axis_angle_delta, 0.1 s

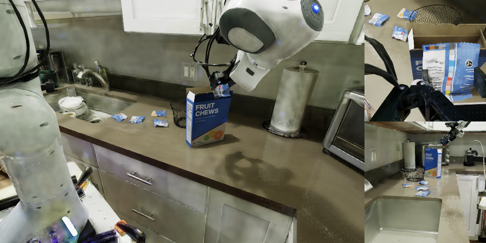R 527 -125 302, 32 73 -61, 92 -39 2, 56. Camera -20 -494 498, 63 63 -46, 71 -70 1

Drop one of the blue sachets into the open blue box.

position: 1.5 -0.7 0.3; rotation: 0.84 -0.11 -0.53 3.8; gripper: 1.5
